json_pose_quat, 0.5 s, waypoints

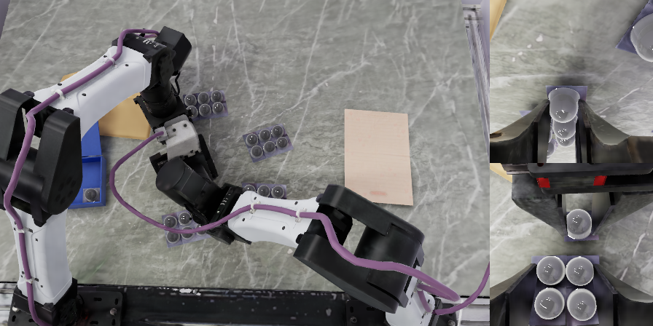R 291 119 34, 76 42 -50, 48 -88 -1, 50. L 341 132 30, -4 -1 -100, 51 -86 -1, 23. Camera 15 -10 833, 33 0 -94, 3 -100 1
{"right": {"position": [0.291, 0.119, 0.034], "rotation": [0.127, -0.840, -0.214, -0.482], "gripper": 0.050}, "left": {"position": [0.341, 0.132, 0.030], "rotation": [0.002, 0.964, 0.267, -0.020], "gripper": 0.023}}

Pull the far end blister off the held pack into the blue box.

{"right": {"position": [0.291, 0.106, 0.064], "rotation": [0.128, -0.839, -0.226, -0.479], "gripper": 0.045}, "left": {"position": [0.335, 0.202, 0.084], "rotation": [-0.022, 0.980, 0.199, 0.014], "gripper": 0.017}}
